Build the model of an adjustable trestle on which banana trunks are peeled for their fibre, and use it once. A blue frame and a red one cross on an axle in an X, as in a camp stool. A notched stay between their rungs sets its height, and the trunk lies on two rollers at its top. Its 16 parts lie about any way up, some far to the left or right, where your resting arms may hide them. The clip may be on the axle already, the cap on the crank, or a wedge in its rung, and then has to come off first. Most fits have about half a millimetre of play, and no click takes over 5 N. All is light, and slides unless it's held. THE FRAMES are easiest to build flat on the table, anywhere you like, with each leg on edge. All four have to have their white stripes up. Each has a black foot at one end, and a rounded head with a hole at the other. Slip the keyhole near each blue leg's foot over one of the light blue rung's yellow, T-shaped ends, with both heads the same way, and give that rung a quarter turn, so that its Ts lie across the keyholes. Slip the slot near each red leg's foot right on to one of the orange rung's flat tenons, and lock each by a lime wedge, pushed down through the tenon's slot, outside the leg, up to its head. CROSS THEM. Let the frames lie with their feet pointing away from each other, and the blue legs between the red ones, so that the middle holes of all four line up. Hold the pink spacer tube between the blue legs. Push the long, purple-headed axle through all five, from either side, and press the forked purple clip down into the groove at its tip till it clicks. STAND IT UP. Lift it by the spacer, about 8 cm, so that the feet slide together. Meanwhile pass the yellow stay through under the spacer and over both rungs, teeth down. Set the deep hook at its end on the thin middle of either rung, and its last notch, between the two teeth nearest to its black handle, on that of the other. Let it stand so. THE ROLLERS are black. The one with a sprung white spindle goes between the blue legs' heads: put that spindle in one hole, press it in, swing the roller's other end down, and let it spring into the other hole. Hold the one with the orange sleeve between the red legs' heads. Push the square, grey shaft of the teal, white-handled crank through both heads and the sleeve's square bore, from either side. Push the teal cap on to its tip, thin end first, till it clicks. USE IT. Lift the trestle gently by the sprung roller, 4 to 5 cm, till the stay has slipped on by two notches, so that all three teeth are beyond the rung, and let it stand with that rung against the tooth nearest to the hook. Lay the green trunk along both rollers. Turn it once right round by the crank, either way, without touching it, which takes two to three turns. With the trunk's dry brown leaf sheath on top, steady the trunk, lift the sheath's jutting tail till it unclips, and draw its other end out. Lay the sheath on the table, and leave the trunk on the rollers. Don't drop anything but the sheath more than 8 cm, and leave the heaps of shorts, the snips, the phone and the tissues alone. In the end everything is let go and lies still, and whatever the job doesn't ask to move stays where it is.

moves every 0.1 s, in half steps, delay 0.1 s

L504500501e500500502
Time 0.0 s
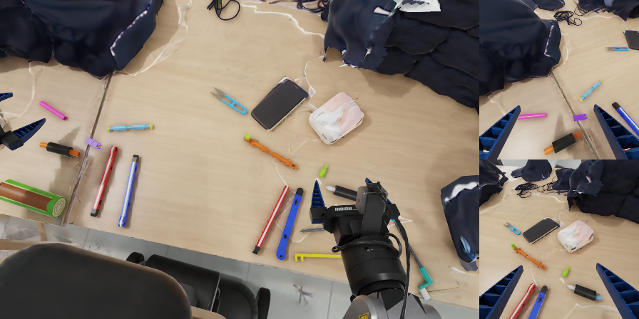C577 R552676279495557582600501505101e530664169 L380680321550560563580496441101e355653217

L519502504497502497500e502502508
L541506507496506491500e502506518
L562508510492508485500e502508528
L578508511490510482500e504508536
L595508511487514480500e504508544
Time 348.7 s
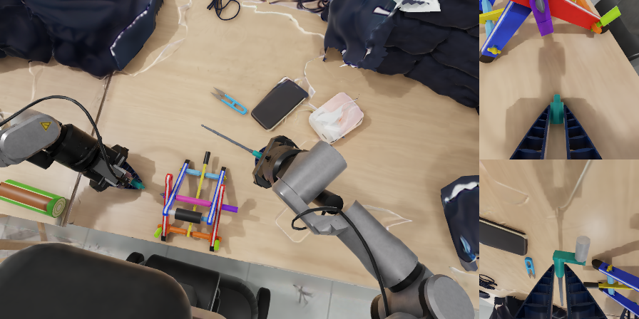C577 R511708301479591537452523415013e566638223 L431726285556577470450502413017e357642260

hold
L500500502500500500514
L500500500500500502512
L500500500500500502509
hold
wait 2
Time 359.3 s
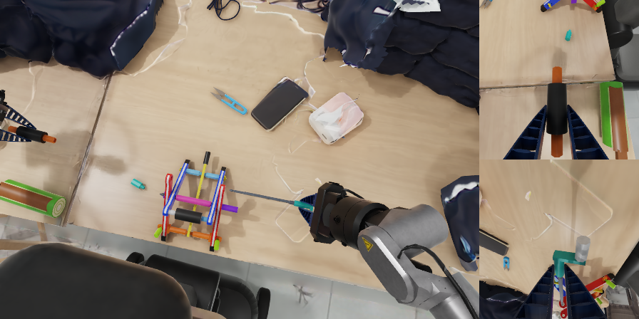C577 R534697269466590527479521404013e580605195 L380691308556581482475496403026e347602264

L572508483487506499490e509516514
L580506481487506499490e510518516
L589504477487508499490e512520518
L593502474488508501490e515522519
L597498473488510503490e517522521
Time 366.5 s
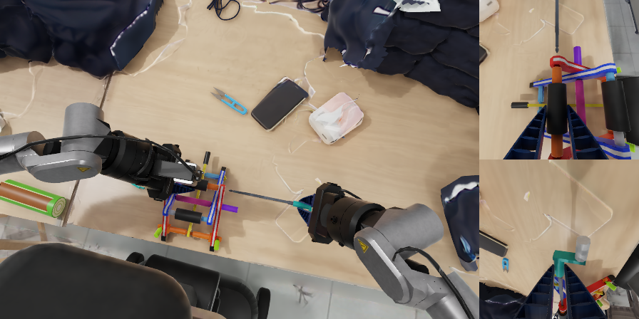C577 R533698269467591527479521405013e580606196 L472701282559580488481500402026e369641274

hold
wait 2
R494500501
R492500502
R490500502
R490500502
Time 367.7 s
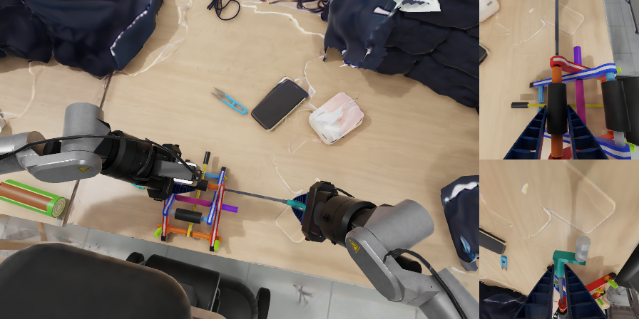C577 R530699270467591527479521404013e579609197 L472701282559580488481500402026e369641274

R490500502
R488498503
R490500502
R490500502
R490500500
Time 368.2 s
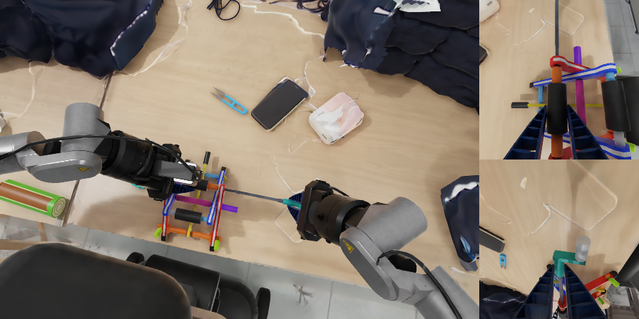C577 R528699270467591527479521404013e579610198 L472701282559580488481500402026e369641274

R490500502
R490500502
R490498502
R490498502
R490500502
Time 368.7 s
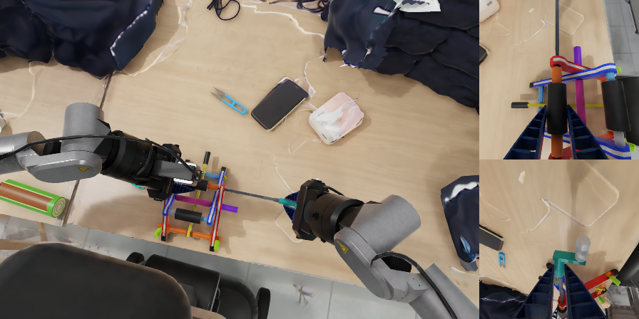C577 R525698271467591527479521404013e579612199 L472701282559580488481500402026e369641274

R490500502
R490500502e501498512
R490500502e501498512
R492498502
R490500502
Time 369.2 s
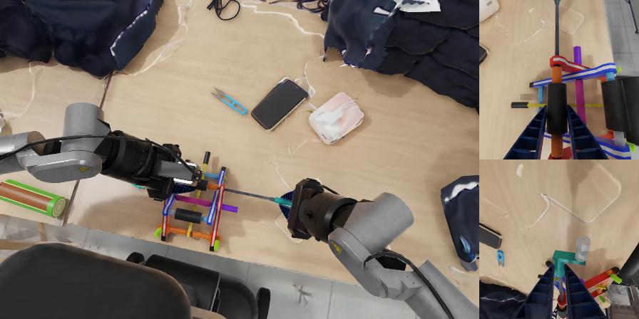C577 R523698271467591527479521404013e579613200 L472701282559580488481500402026e369641274

R490500502
R490500502
R490500502
R490500502
R490498502
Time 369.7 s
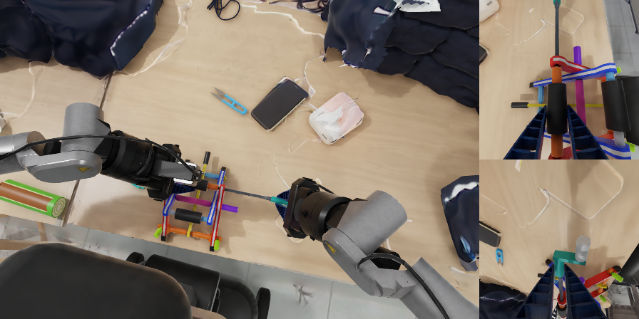C577 R520699271467591527479521404013e579614201 L472701282559580488481500402026e369641274

R490498502
R488500503
R490500502
R490500502
R490500502
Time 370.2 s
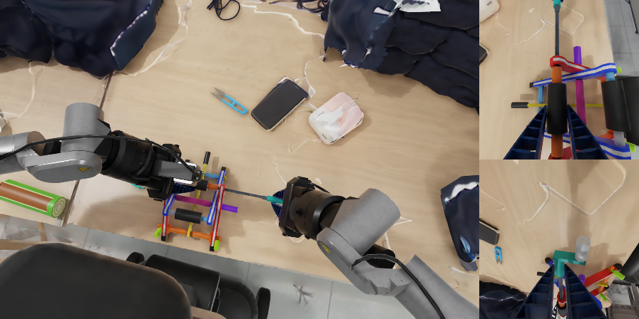C577 R518699272467591527479521404013e579616203 L472701282559580488481500402026e369641274

R490500502
R490500502
R494500501
hold
hold
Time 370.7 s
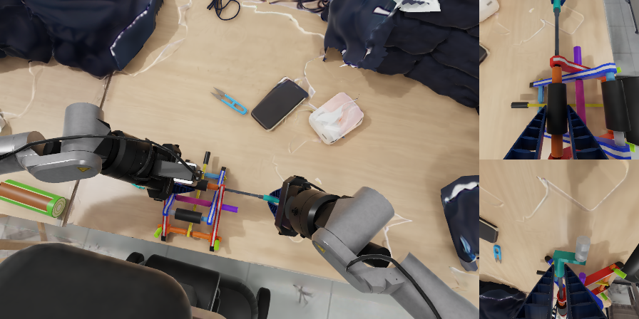C577 R516699272467591527479521404013e578618204 L472701282559580488481500402026e369641274

hold
R488500503
R476500503
R468498505
R481498505
R481498505
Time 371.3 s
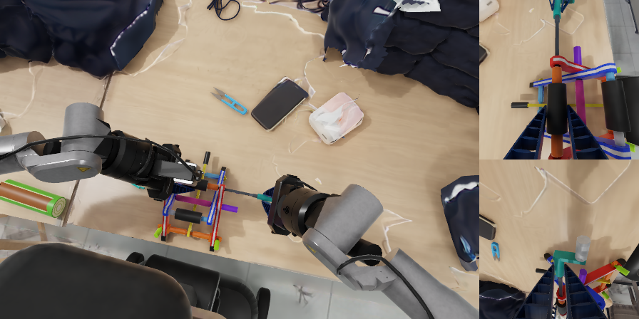C577 R512699273467591527479521404013e577621206 L472701282559580488481500402026e369641274

R475500506
R469500507
R481500505
R480498503
R478500503
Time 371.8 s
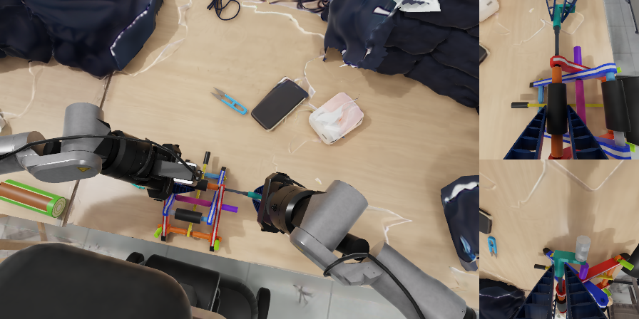C577 R507699274467591527479521404013e576625210 L472701282559580488481500402026e369641274

R475500506
R479500505
R481498505
R482498502
R482500504
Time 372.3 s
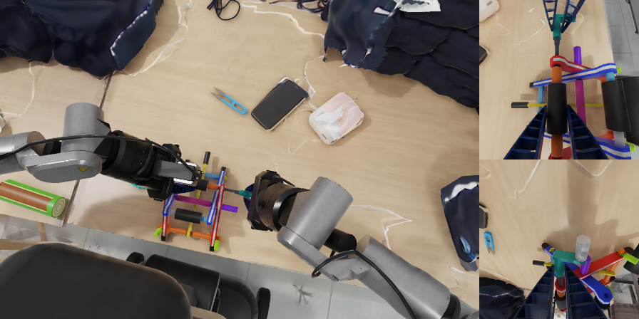C577 R502699275467591527479521404013e574628213 L472701282559580488481500402026e369641274

R484500504
R486500503
R488500503
R492500502
R492500502
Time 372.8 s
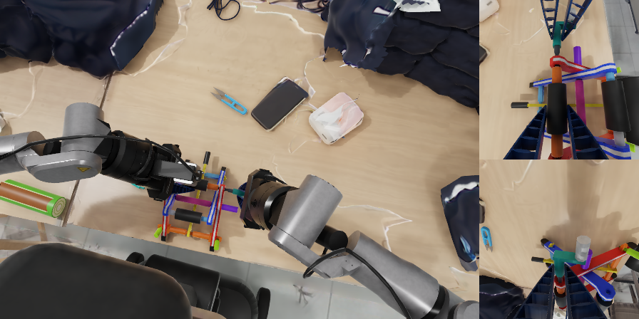C577 R498699276467591527479521404013e572631216 L472701282559580488481500402026e369641274

R492500502
R490500502
R490500502
R490500502
R490500502
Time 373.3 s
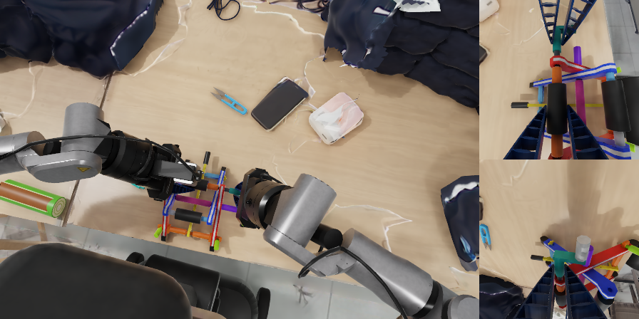C577 R496699276467591527479521404013e571632217 L472701282559580488481500402026e369641274

R490500502
R490500502
R490500502
R492500502e497494515
R496500501e500492510
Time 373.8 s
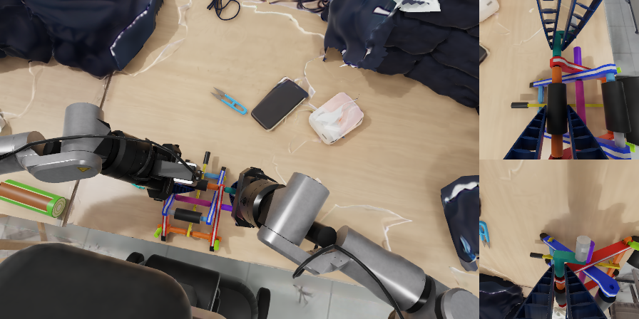C577 R494699277467591527479521404013e570633219 L472701282559580488481500402026e369641274

hold
hold
hold
L500500500500500500516
L500500500500500500516
L500500500500500500513
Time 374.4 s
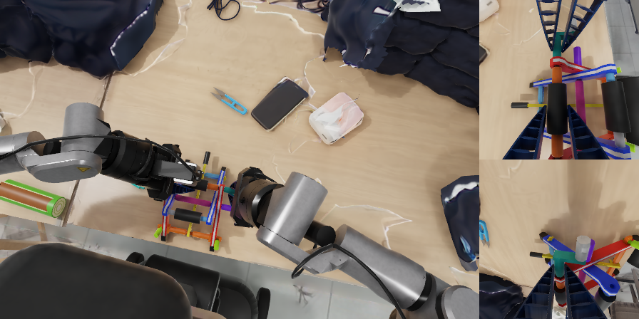C577 R493699277467591527479521404013e570632220 L472701282559580488481500402034e369640274

hold
hold
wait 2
L476462503
L453426509
L455406517
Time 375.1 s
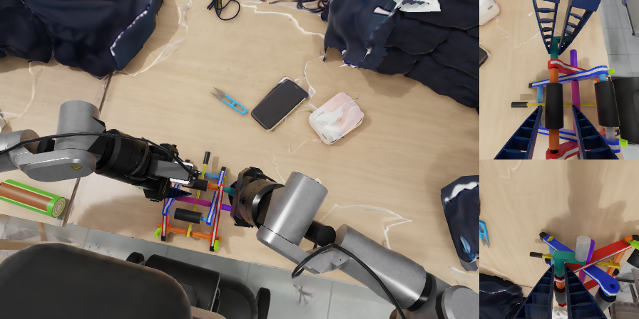C577 R494699277467591527479521404013e570632220 L469695281560579487480499402041e367638274

L472400513
L488394509
L494394508
L497438507
L496482507
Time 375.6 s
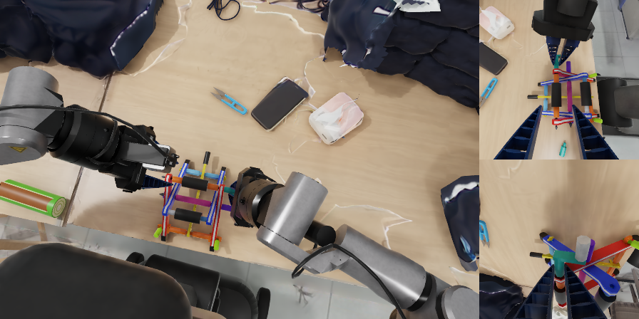C577 R494699277467591527479521404013e570632220 L465669283560579488480500402041e362623278

L492502502
L495502503
L495502503
L494502501
L495502503
L498500500
L494512501500502502500e498500499
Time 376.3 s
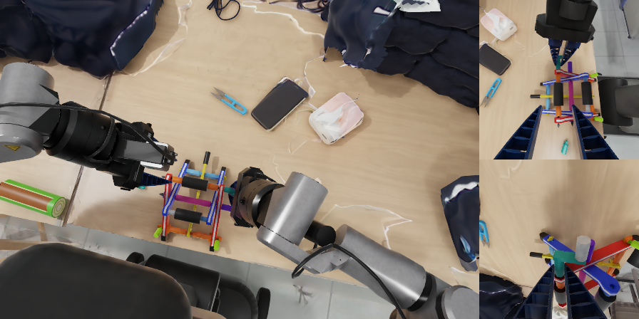C577 R494699277467591527479521404013e570632220 L464669283559580488481500402041e362622278

L483542506504506509500e500498500
L465580510506510519500e500496502
L447608510510514524500e501492504
L426626509511520530500e501490504
L406632503512524534500e501490504
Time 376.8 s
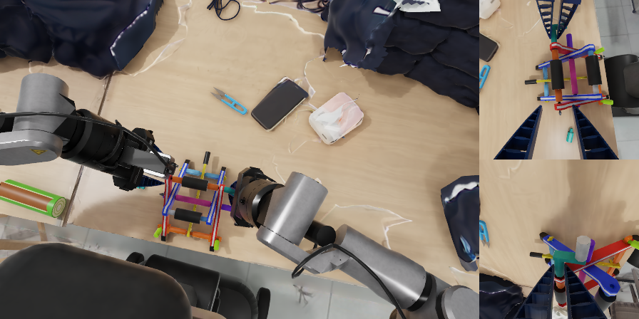C577 R494699277467591527479521404013e570632220 L454691285543589488468503405041e362621278

L398624501510524535500e500490502
L395606498507522531500e500492502
L412578500506520525500e498492500
L442548499504512516500e500496500
L478518501501504506500e500498500
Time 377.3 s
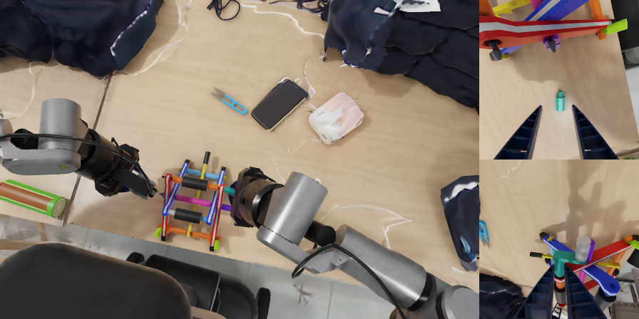C577 R494699277467591527479521404013e570632220 L432714285520597489452500412041e362619279

L494504501
hold
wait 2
L500512502502500500493
L500524502502500500493
L501530496
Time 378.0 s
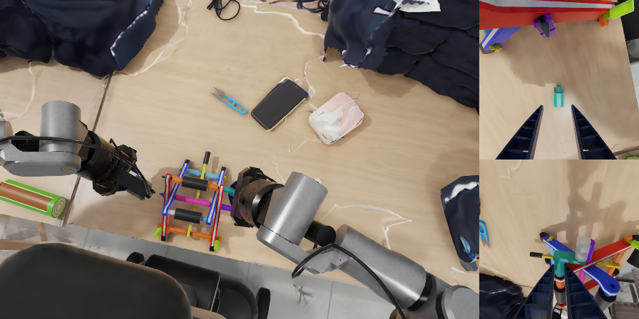C577 R494699277467591527479521404013e570632220 L430717286518598491451501413035e362620279

L504532493
L504528493
L504526493
L507528494
L506530492
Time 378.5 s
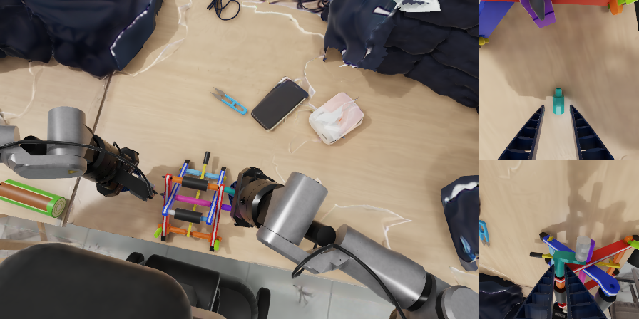C577 R494699277467591527479521404013e570632220 L430724286518598491451501413035e363624278

L506522490
L504512493498502499465
L507504494498502499465
L507502494498500500480
L507502494498500500484
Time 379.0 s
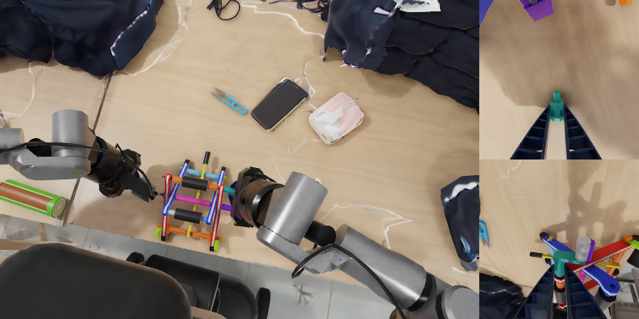C577 R494699277467591527479521404013e570632220 L430726286518598490451500413016e364625278

L507502494500502498484
L507502494500502498484
L504456493
L504408493
L503430512
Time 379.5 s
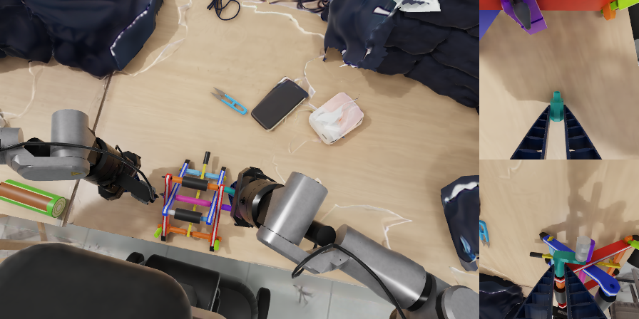C577 R494699277467591527479521404013e570632220 L430718284518598488450499413016e363623279

L500478510
L497498503
L497498503
L497498503
L497498503
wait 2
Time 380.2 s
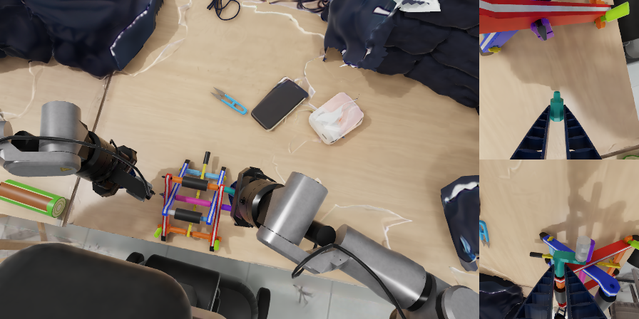C577 R494699277467591527479521404013e570632220 L430715285518598490450500413016e363619279

hold
L509492502500496500490e503498503
L526476506500484500490e511496510
L547458510500474498490e521492518
L563444508499470496490e528492522
L563442506500468498490e530490524
L554448504501474498490e527492520
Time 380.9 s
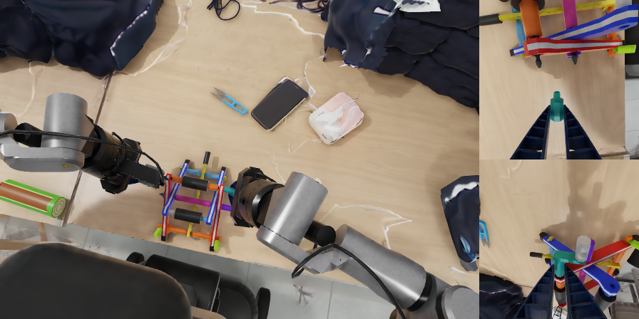C577 R494699277467591527479521404013e570632220 L438706287520598493472499404016e365617282

L537466500501486498490e517494512
L518486498e508498506
L507498496
L505500495
L505500497
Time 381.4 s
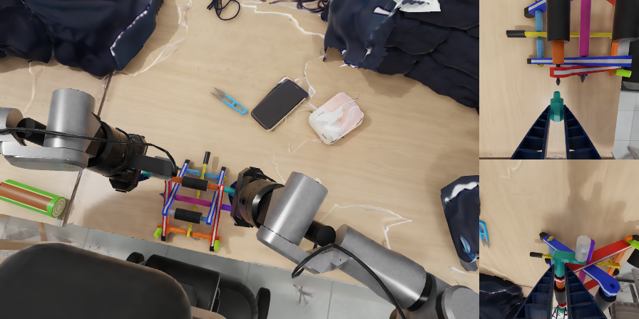C577 R494699277467591527479521404013e570632220 L444700288521598496481500402016e369616284

L505500497
L505500497
L504500499
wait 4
L504500499
L508500498500502500490
L508500498
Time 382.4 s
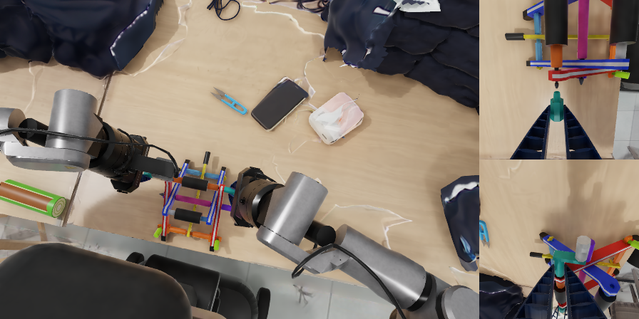C577 R494699277467591527479521404013e570632220 L445700287521598496480500402016e369616285

L506500499
L508500498
L508500498
L508500498
L508500498e512490507
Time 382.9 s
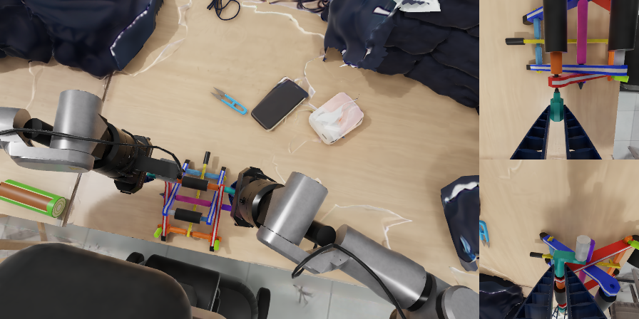C577 R494699277467591527479521404013e570632220 L447700287521598495480500402016e371617286

L508498498e512488507
L506500499
L508500498
L508502498
L508502498
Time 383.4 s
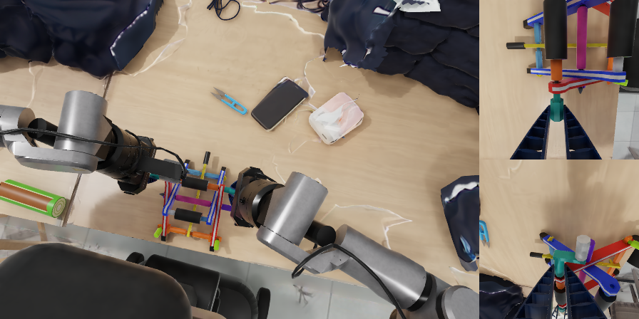C577 R494699277467591527479521404013e570632220 L449700287521598495480500402016e373616287

L508500498
L506500499
L508500498
L510500498
L510500498
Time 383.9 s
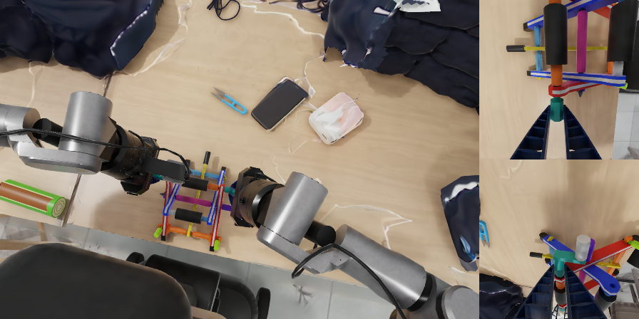C577 R494699277467591527479521404013e570632220 L451700286521598495480500402016e375616288

L508502498e512490507
L508502498e512490507
L506500499
L506500499
L503500497
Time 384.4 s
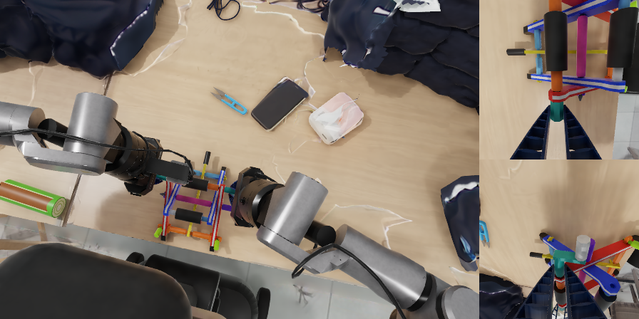C577 R494699277467591527479521404013e570632220 L452700286521598496480500402016e377615289

L503500497
L503500497
L503500497
L503500497
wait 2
R498500499498500499514 L503500497500502500514
R498500499498500499512 L503500497500502500512
R498500500500500500509 L500500500500500500509
R504502499 L496500501
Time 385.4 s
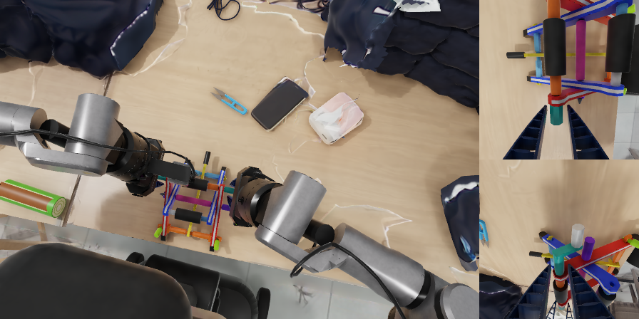C577 R493698277467591527479520404023e570632221 L453700285521598496480500402027e377615289

R504502499 L496500501
L495500503
R502456500 L497460503
R500410500 L497420503
R500430510 L502432508504500499540
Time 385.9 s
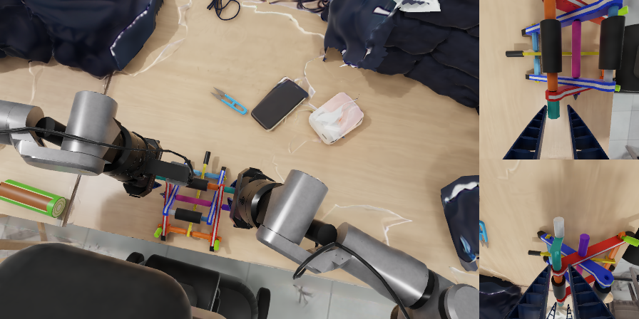C577 R493693276467591525479518404023e571630221 L452695285520598494480499402027e377613289

R500476510 L502466508502500500540
Re505480505 L499482502500500500540
Re505478505 L499482506502498500526e500472500
L499484504502498500513e500470500
L497486505
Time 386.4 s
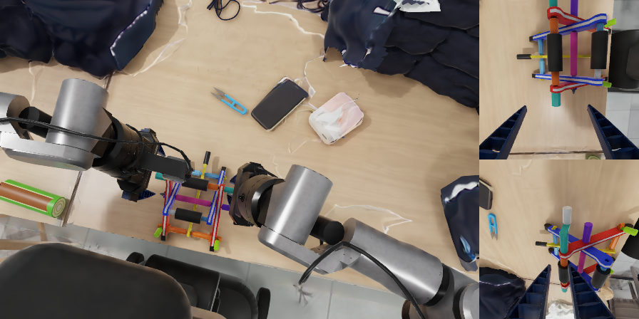C577 R494688277468591526479520404023e572625223 L453687285521598495480500402085e377607289

L497488503
L499488502
L499488504
Re505482503 L499490504
Re505482503 L499490504
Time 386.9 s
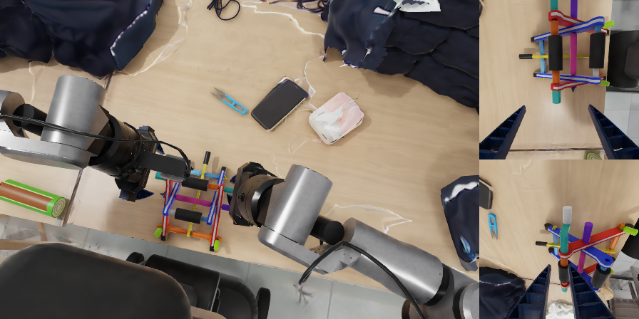C577 R493687277467591526479520404023e572624223 L453684285521598495480500402087e376604289

L499488502e502478500
L499488502e502476500
L497490505
L497490503
L499490502
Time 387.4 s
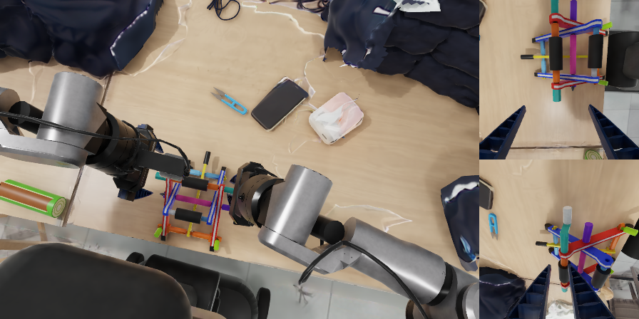C577 R493687277468591526479520404023e572623224 L453682285521598495480500402087e377600289

L499488504
L499492504
L499496504
L499498502
L499498502
L499498504
L499498504
hold
L497500503e498500499
L493504504496500499500e493506497
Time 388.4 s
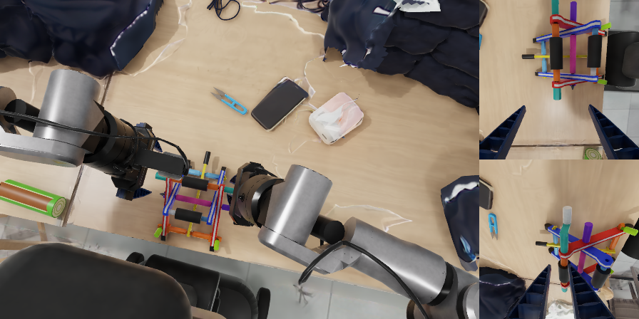C577 R493687277468591526479520404023e572622224 L452680286521598496480500402087e375600289

L486512503492502500500e484514493
L478520503489500498500e475520489
L468526503489500496500e465524483
L458530506487498497500e458526477
L450536505485498495500e457528473
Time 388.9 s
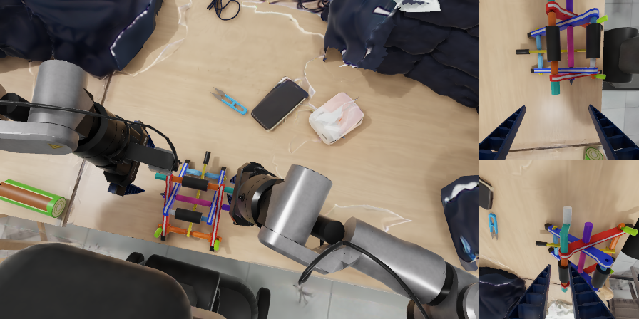C577 R493687277468591526479520404023e572622224 L446685287523596487478492403087e369604285

L442540505485498495500e452528468
L431544504485498495500e450526462
L424546501485498495500e449522456
L413548498485496495500e450516452
L404548494487496495500e449510448
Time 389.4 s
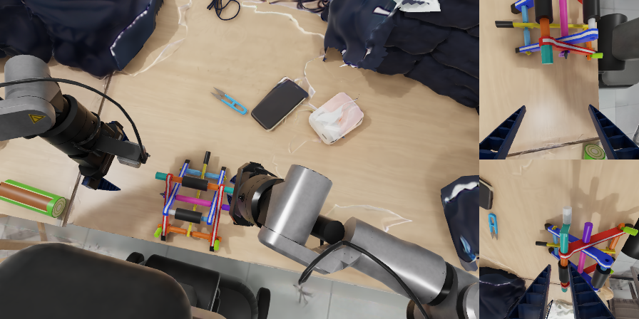C577 R493687277468591526479520404023e572622224 L428695288528593475475481405087e357609276

L395548489489496496500e452504445
L390546485491496498500e457498446
L387542481494498499500e462492449
L386536477e466486452
L385530473496500501500e471482455
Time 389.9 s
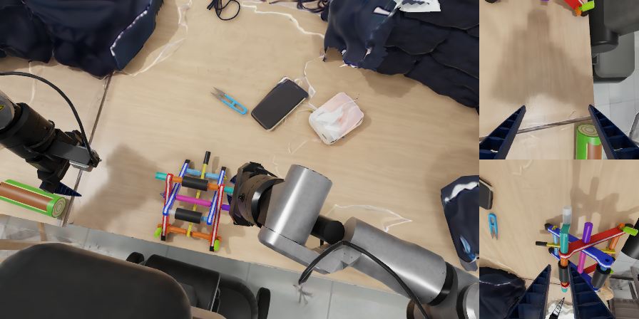C577 R493687277468591526479520404023e572622224 L404705285530590469474477406087e347609264

L386526471e476480460
L392520470497500505500e482478467
L401514470497502507500e487478472
L414508473499504504500e491480478
L426506474499504504500e492480481
